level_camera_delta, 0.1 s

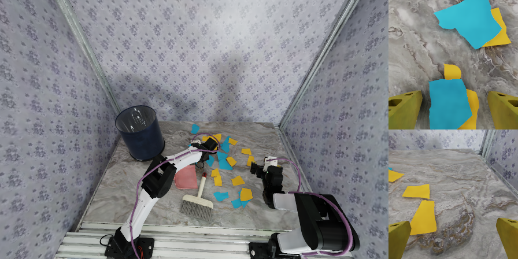R 370 755 427, 25 38 89, 97 -7 -24, 93. L -3 817 524, -18 84 52, 95 2 31, 71. Camera 831, -2 73 68, 100 2 0

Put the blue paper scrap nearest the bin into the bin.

R500500500 L495505502499499498499
